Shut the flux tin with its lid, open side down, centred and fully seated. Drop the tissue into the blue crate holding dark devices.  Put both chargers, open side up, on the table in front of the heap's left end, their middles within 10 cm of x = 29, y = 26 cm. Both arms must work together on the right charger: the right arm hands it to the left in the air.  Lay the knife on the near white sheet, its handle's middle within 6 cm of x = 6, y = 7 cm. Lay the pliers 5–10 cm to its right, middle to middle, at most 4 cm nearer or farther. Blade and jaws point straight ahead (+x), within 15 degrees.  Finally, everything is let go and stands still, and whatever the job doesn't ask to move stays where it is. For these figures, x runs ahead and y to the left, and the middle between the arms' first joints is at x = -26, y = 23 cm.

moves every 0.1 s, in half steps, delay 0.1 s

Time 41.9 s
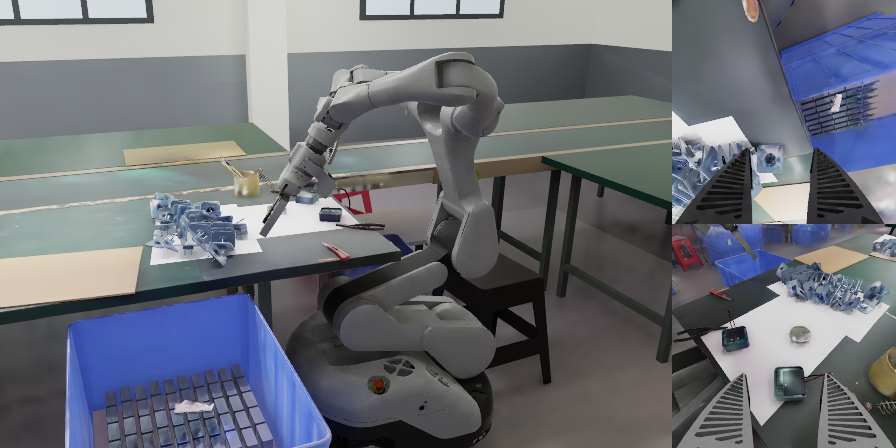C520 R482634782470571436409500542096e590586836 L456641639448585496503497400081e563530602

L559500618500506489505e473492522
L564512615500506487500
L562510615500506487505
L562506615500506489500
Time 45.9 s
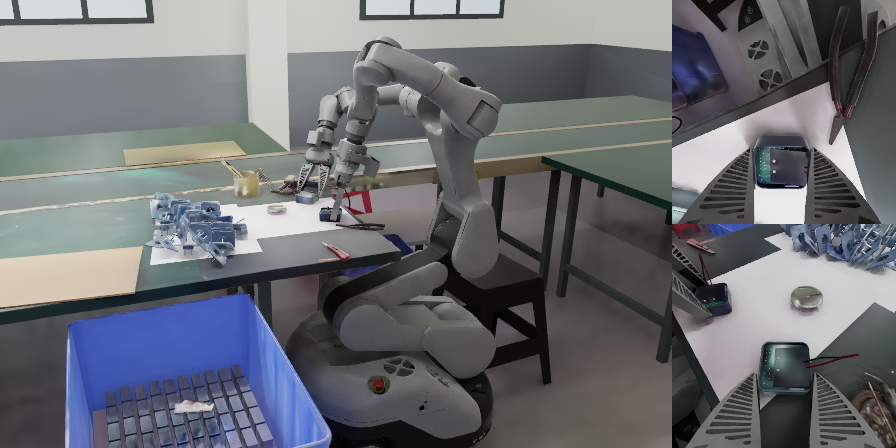C520 R477664778478580444407501538070e579593838 L498665728474596502492500400071e533528660

R499498497500500500486 L503500499498502499484
R498498499499500502486 L503500499500502500484
R498480499 L502480501
R498458499 L502460501
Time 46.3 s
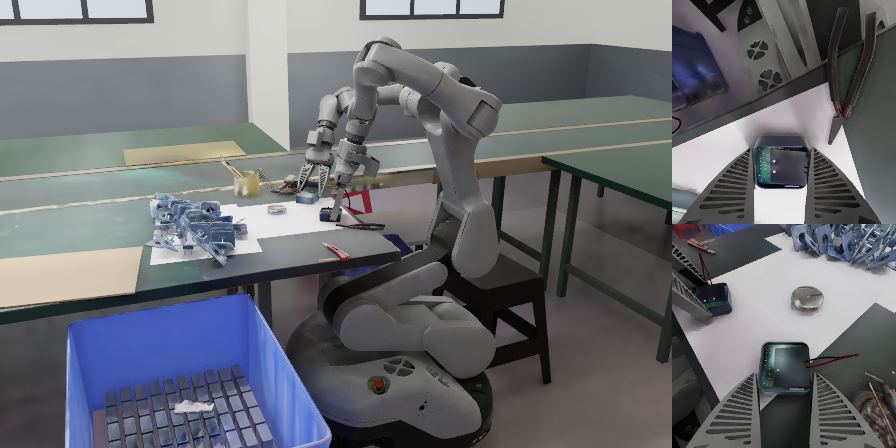C520 R477663778478580444407500538070e578593838 L499664728474597502492500400071e533528659

R503450497 L501450498
R505452498 L501450496
R505474498 L499470497
R503492499 L499490497
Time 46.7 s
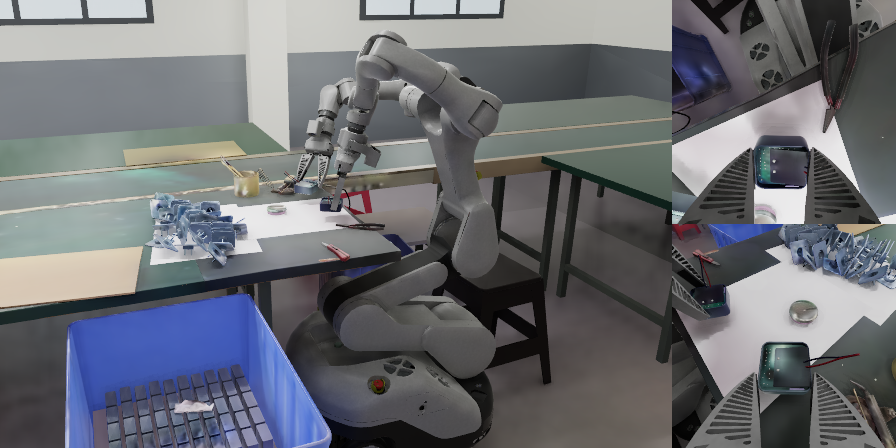C520 R476654778477580445407499537070e578592838 L499655728474596503491500400071e536525657

hold
hold
hold
hold
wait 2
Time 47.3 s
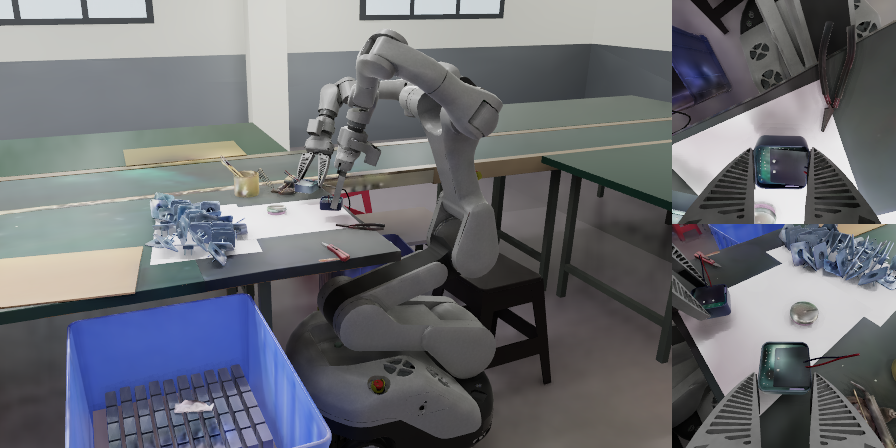C520 R476654778477580444407500537070e578592838 L499655728474596503491500400071e536524656

hold
L488498485500506500490
L479498469500512500490
L456498441500524500490
L441498418500532500490
R496494482499498502490 L433496405502536501490
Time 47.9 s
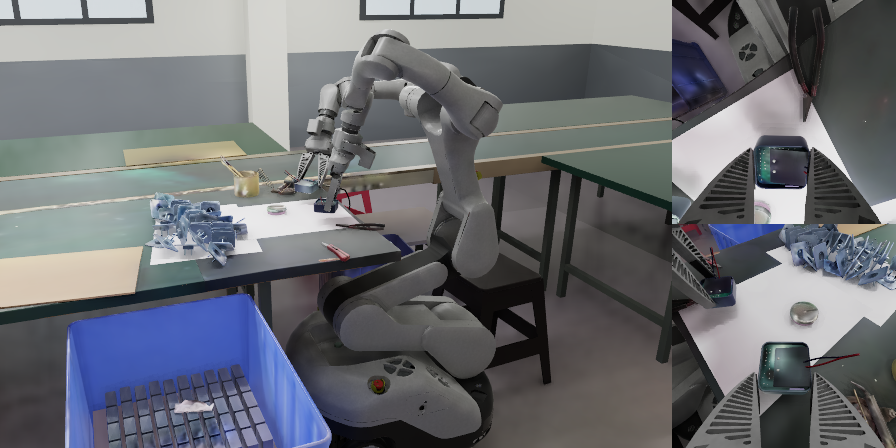C520 R476653778477580444407500537070e578592838 L493655719475597505479499402071e536524648

R494486466499494504490 L434496403503536499490
R483472432498488512490 L435498399501536498490
R475460406496484516490 L436500397501536498490e500548415
R475460395496482518490 L442502402501534498490e495556421
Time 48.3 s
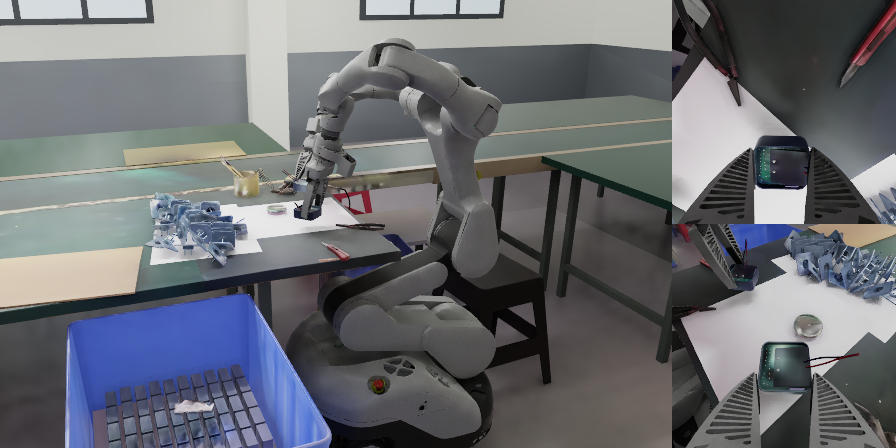C520 R474649766477578441405496531070e573592838 L477653697476596512450499413071e537529630

R474466397496482518490 L449506408501530496490
R477474406496482516490 L457510420501526496490
R481480414497484514490 L462512429501524498490
R482484417497484514490 L468516437501522496490
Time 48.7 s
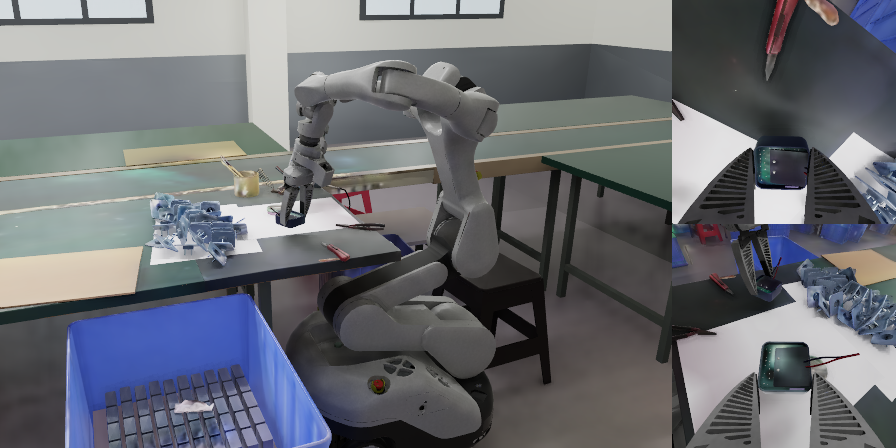C520 R469644748476574437403486521070e563594838 L466653681479596517432499426071e537538620

R482486415495484513490 L473520441500518496490e498516489
R478488398494482515490 L481540454500514496490e496506500
R475490384495480519490 L476544472502512501490
R473490377494478521490 L485534490501508503490
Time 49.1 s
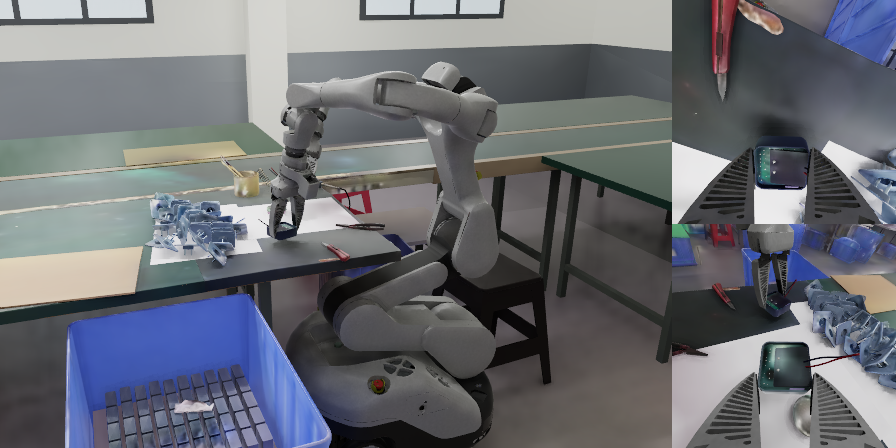C520 R466643732476570433403479512070e554594837 L462659672483597519425500434071e536542617

R473490377495478519490 L496526499
R480492405496482516490 L497516501e498490512
R486492433498488512490 L498514499e499486515
R490496469499494508490 L495496509502502501521
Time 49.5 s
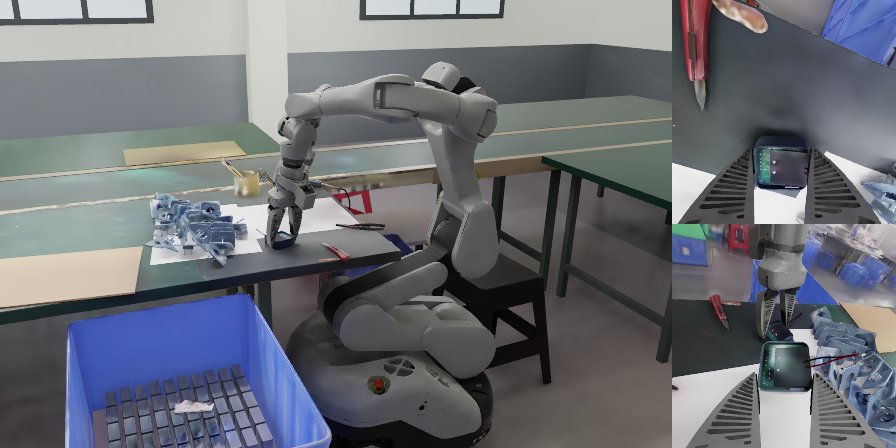C520 R461641710478565427405468501070e540593833 L460664670483597519424499435072e535543617

R496498488 L499498508502502501521
R494498498 L499500504500500500518
R496498499
R496498499
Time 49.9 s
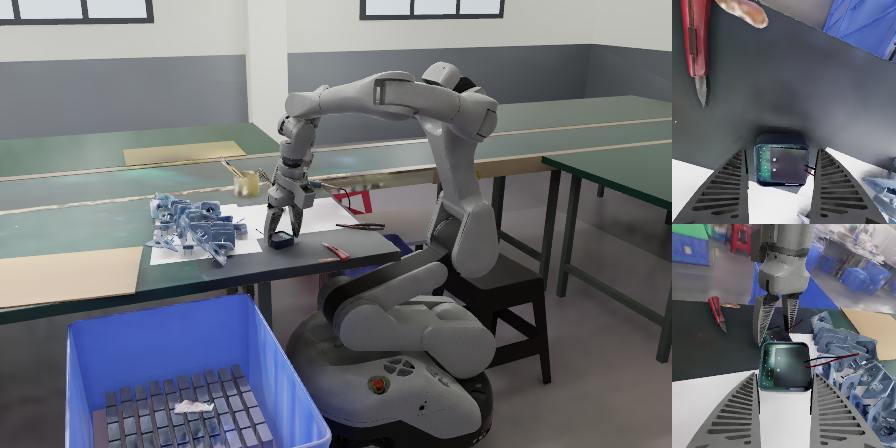C520 R461641709478565427405467500070e538592832 L460664671483597520424500435090e535542618

R496498499
hold
hold
hold
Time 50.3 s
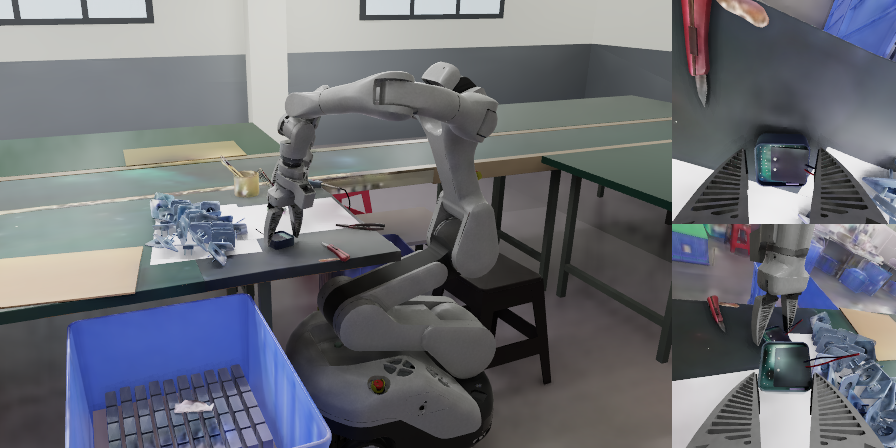C520 R461641709477564427406466500070e538592832 L461664671483597520424500435091e536542618

L500484500
L503466499
L506430500502502501500
L508402503501504503500
L507398515498518510500e544432508
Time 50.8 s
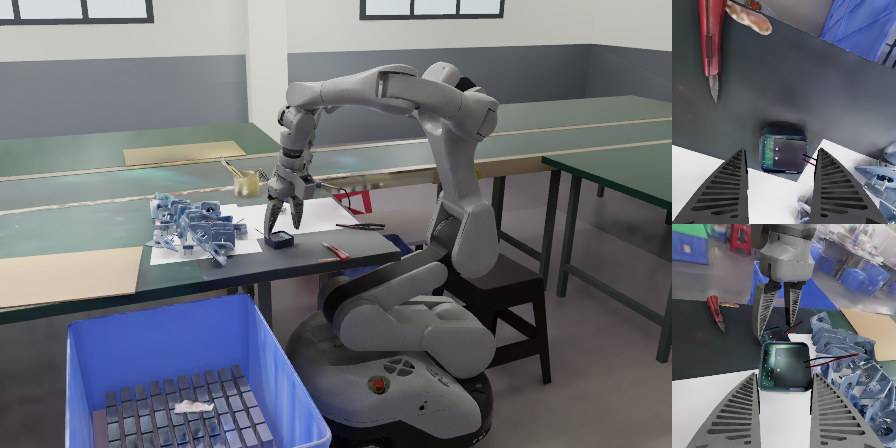C520 R461641709477564427406466500070e538592832 L461652671483596520423500436091e539536619

L510408529496528516500e547436507
L511414547496538522500
L514420554498542523500
L517424558498544523506
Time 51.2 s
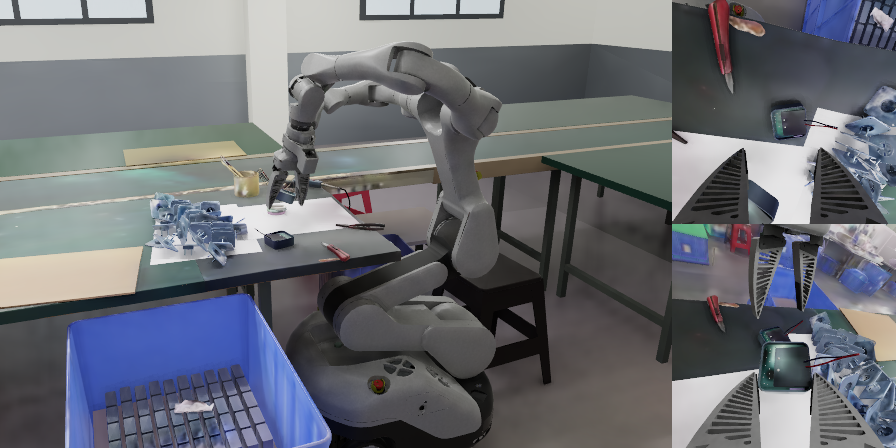C520 R461641709477564427406466500070e538592832 L464636679477595523411489456091e548526618

L517424558497546525506
L513444556498542523505
L510460555499540521500
L498500551498534516500
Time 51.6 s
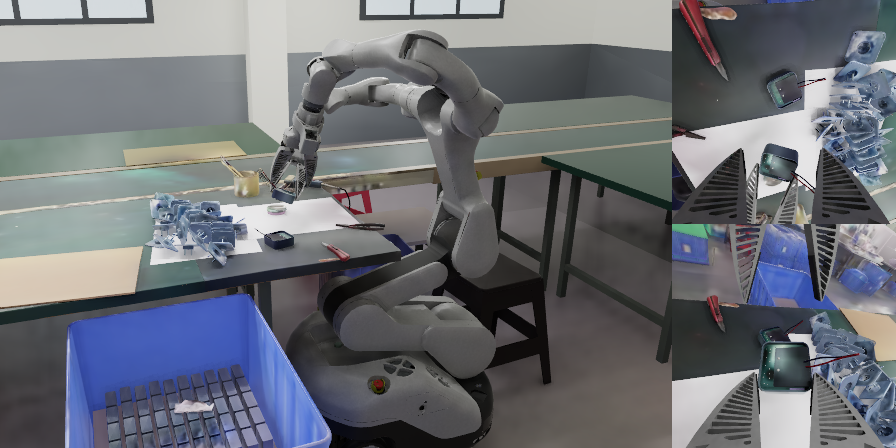C520 R461641709477564427406466500070e538592832 L466625688470591528405475480096e554522617

L490528550499530515500
L492538540501522509500
L497532526500514504500
L497516514499506502500
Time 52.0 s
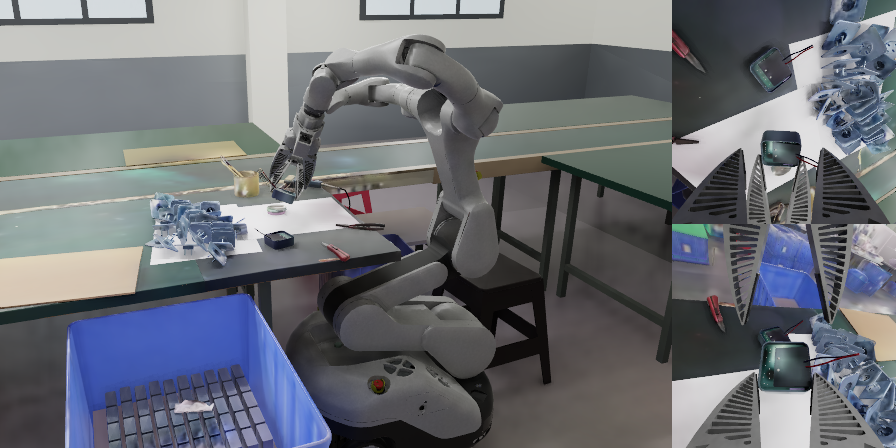C520 R461641709477564427406466500070e538592832 L464628696468589534406467497096e552524616

L502506507
hold
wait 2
L497508503
L493516506499502502500
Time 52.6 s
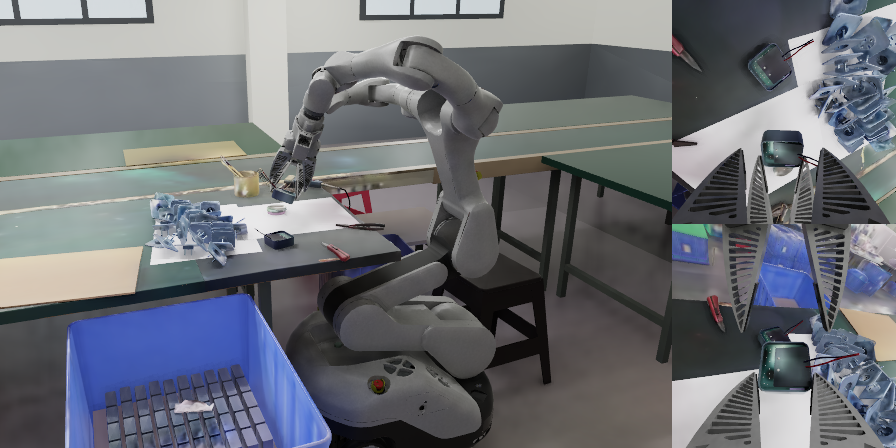C520 R461641709477564427406466500070e538592832 L464630698468588534406466499096e551525616

L488530510501504503496
L484540513
L487538512
L488530510499502502500
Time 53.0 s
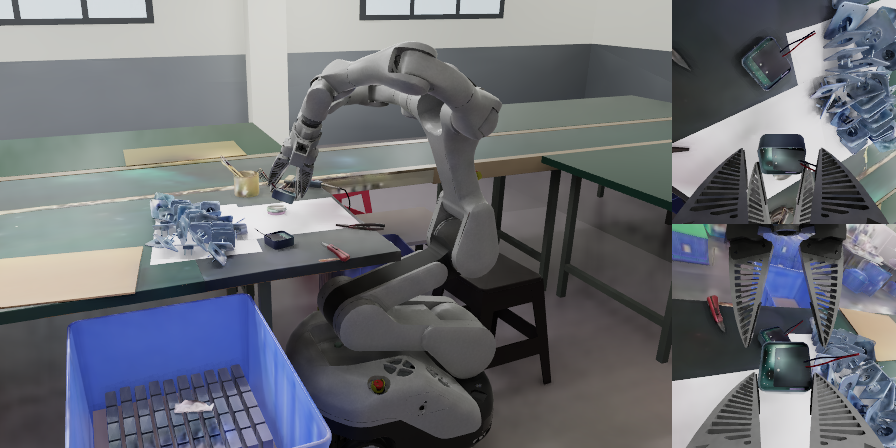C520 R461641709477564427406466500070e538592832 L462635700468588535406465500093e547527617

L491518507
L496512505
L495506502500500500462
L496502500500500500462
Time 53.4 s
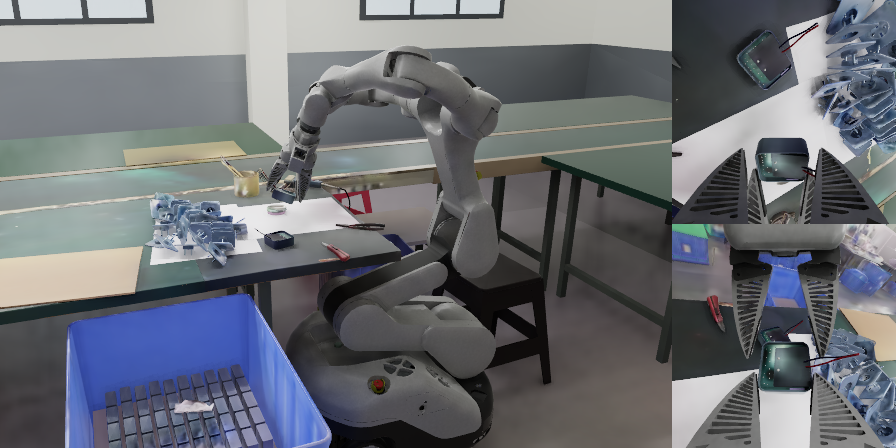C520 R461641709477564427406466500070e538592832 L461639701467588535406465501074e545529618

L497500501500500500481
L498500499500500500485
L498500499500500500486
L498500499500500500486
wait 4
R500500500500500500526
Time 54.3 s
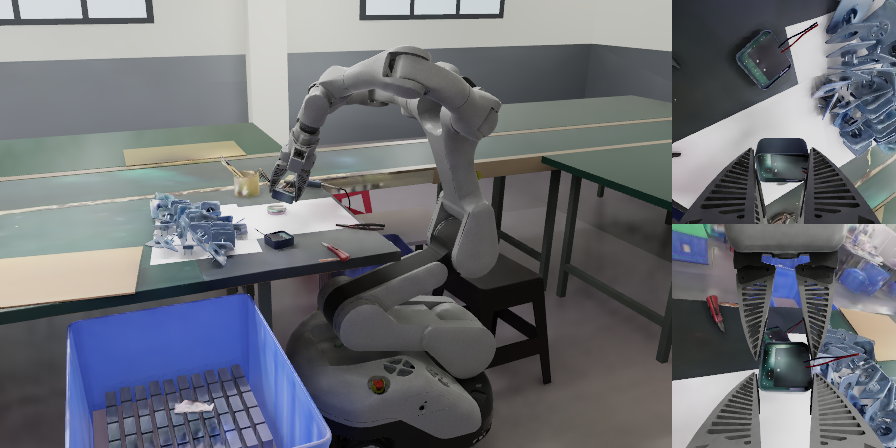C520 R461641709477564427406466500070e538592832 L460639701467588535406465501070e545529618

R500500500500500500526
R500500500500500500520
hold
hold
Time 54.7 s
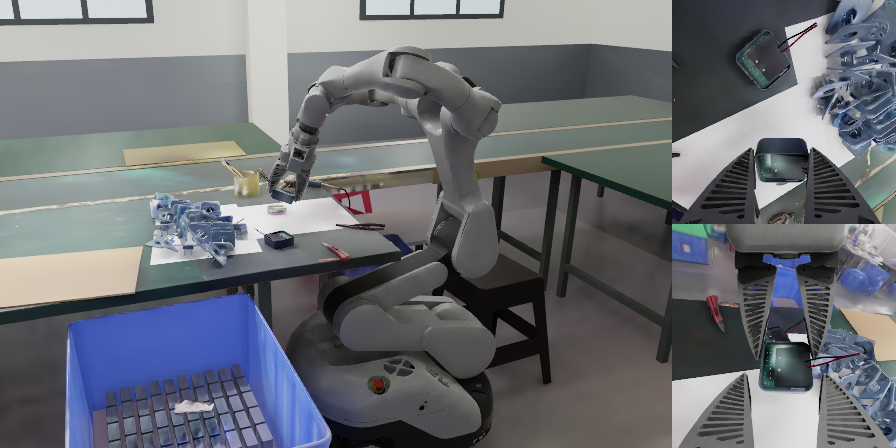C520 R461641709477564427406466500094e539592833 L460639701467588535406465500070e545529618

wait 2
R506486517
R511470534
R510458570500508496500 L502502482503494499490
R511456596496514492500 L504504465506488496490
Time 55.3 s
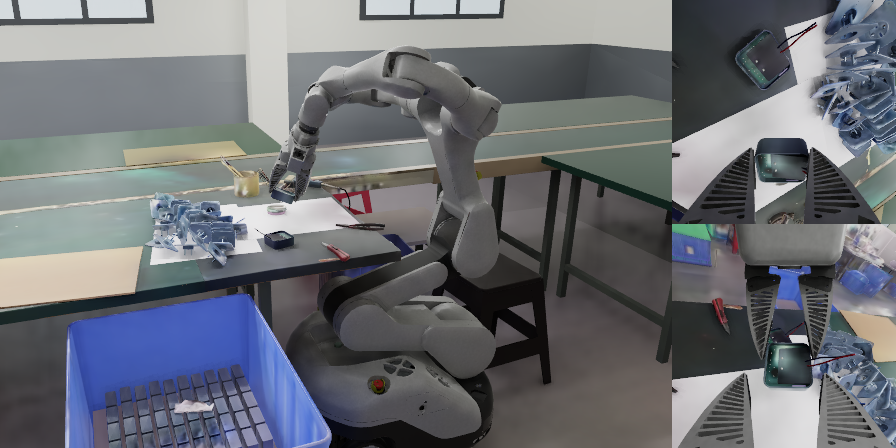C520 R463636715477565427406467500094e545593834 L460639700467588535406465499070e546530616

R509470614495526485500 L509508429512474490490
R506482622492536480500 L514512399517462483490
R505490625493538478500 L514514381518456481490
R505492625492538480500 L512514381519456484490
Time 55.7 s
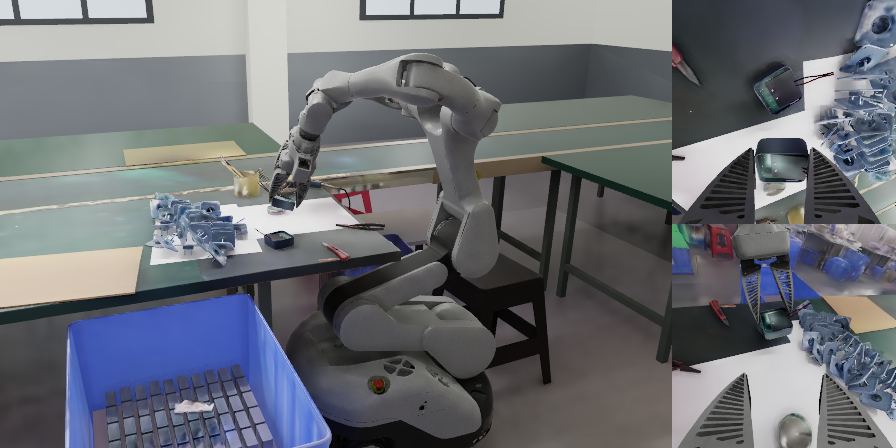C520 R464631738470564430405477520094e560596837 L462641682468587536406475475070e553534606

R506494624492538480500 L514514381519456484490e560542435
R507494624491538478500 L514514381520456482490
R508494622491536478500 L515526395517460483490
R508494622491536478500 L513534402514466486490
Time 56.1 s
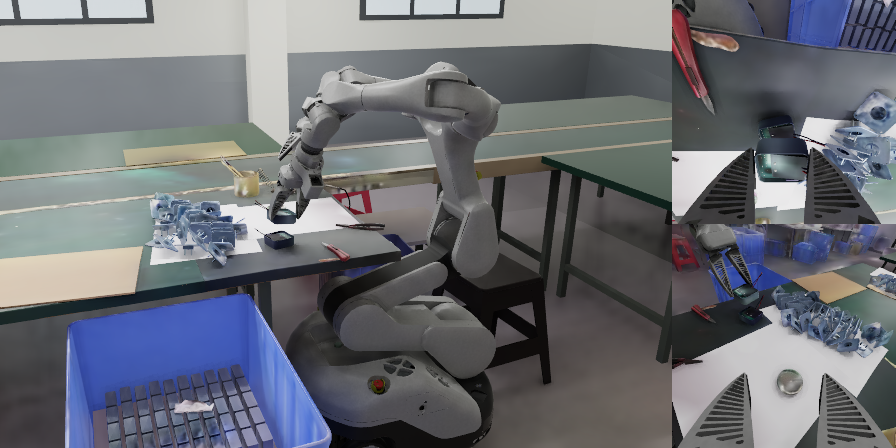C520 R465629759462565434410490542094e572596838 L464644662467587537414488450070e562540596

R507498590494528483500 L510550427510476489490
R508500560496518488500 L508564443509484493490
R507500528498508493500 L506566462505492498490e508546479
R504500512 L505558474503494497490
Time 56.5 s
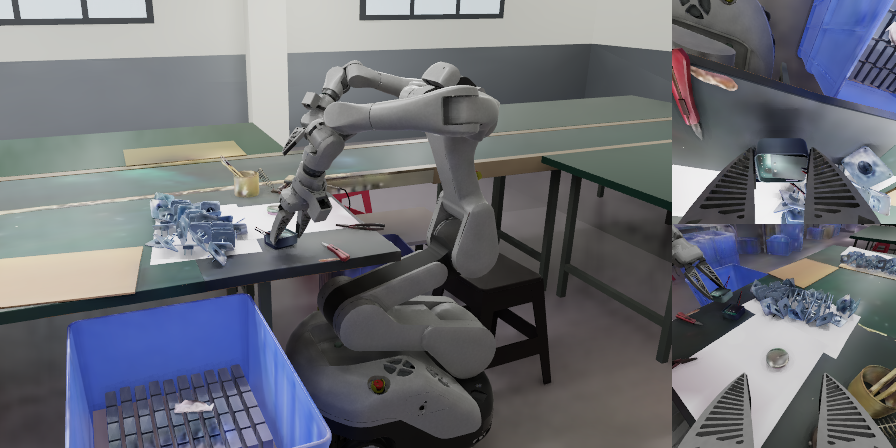C520 R466628775458567439417499556094e578595838 L466657646467586537422497437070e566547591

L506544489
L500528494
L500516496
L499510497
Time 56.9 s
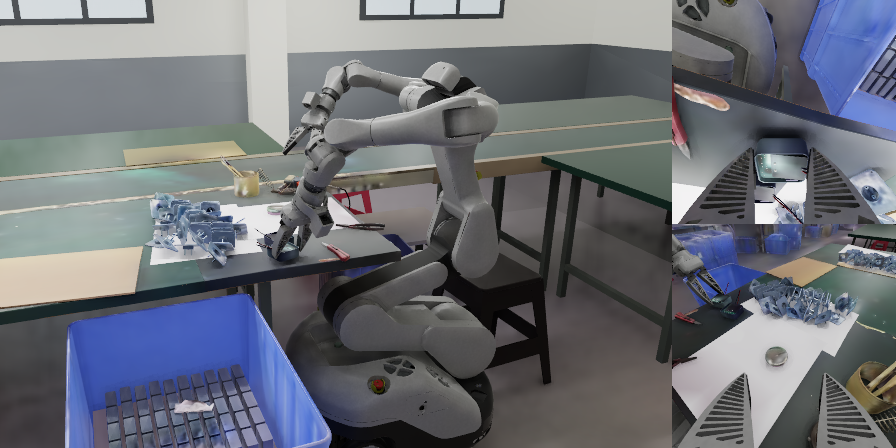C520 R466628776458567439417500556094e578595838 L466663645468587538423499436070e566551590

L498504499499500502523
L498502499499500502523
L499500497500500500518
hold
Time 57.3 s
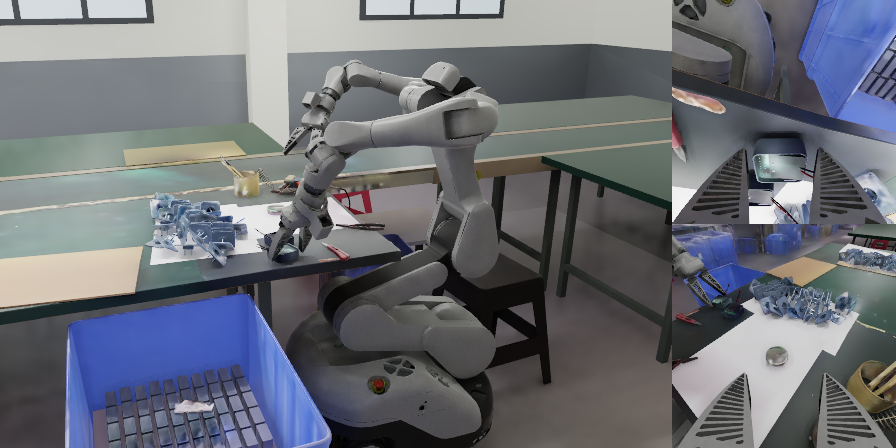C520 R466628776458567439418500557094e578595838 L466664645467586538423499436089e566552590

hold
hold
hold
L504482501
L508466503498500499500
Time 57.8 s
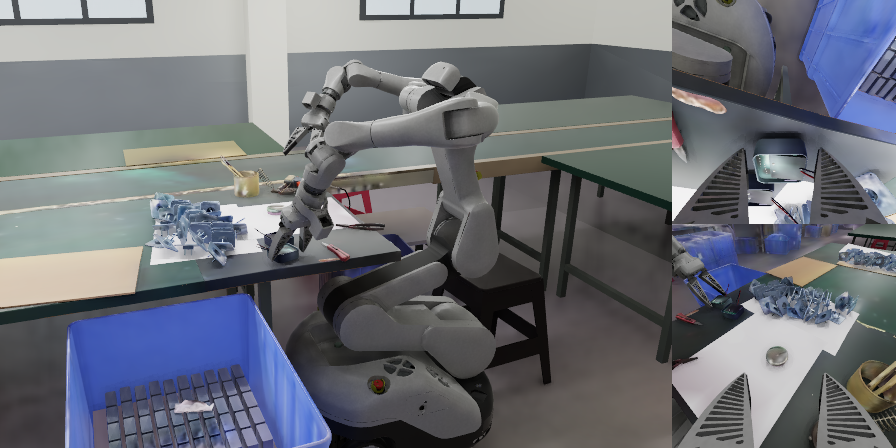C520 R466628776458567439418500557094e578595838 L466663645467586538423499436090e566551590

L519428507495502496500
L527398512493504495500
L543400516488508493492
L559420520483510487492
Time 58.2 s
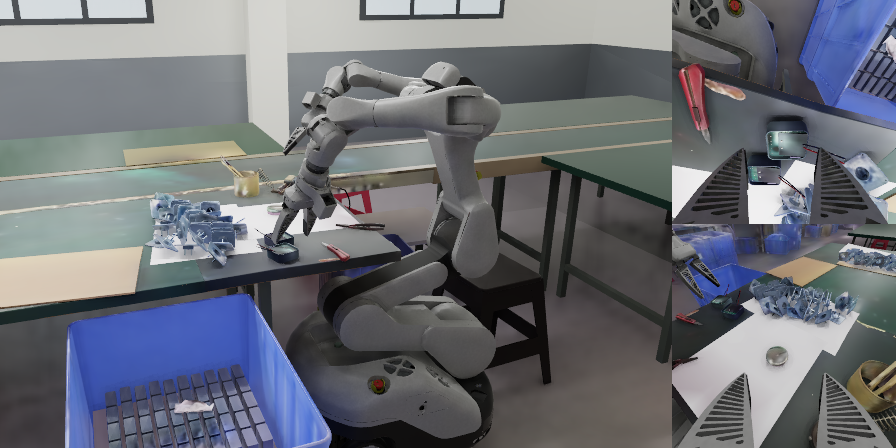C520 R466628776458567439418500557094e578595838 L470650646470589535422498438089e569544592

L581452528477514483477
L597476532469516480482e478440543
L597506532471516481481
L585528525475514482491
